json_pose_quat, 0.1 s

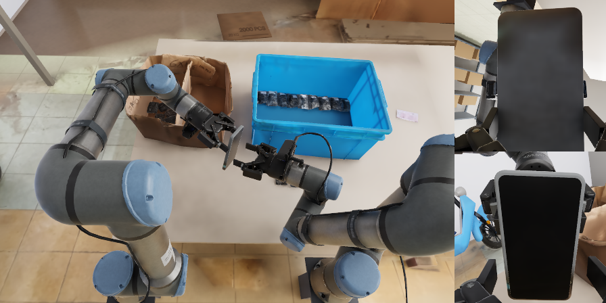R 350 -11 299, 45 88 -13, 84 -47 -25, 88. L 370 7 330, -54 -80 -28, 84 -48 -26, 81. Camera -99 43 1022, 53 -2 -85, 0 -100 2
{"right": {"position": [0.350, -0.011, 0.299], "rotation": [0.411, -0.688, -0.306, -0.514], "gripper": 0.088}, "left": {"position": [0.370, 0.007, 0.330], "rotation": [0.208, 0.649, 0.466, -0.564], "gripper": 0.081}}

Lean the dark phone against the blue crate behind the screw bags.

{"right": {"position": [0.359, 0.008, 0.295], "rotation": [0.411, -0.687, -0.308, -0.514]}, "left": {"gripper": 0.041}}
